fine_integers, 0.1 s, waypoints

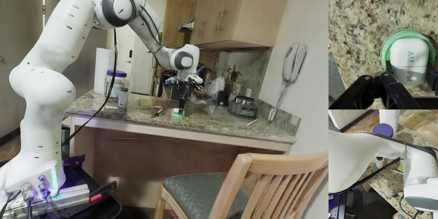R 664 -64 27, 1 0 -100, 85 52 0, 45. Camera -219 -652 319, 75 60 -27, 65 -74 16
66364,-6390,2665,15290,27384,28,4502

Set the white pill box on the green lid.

66310,-6367,2657,15309,27422,19,6151
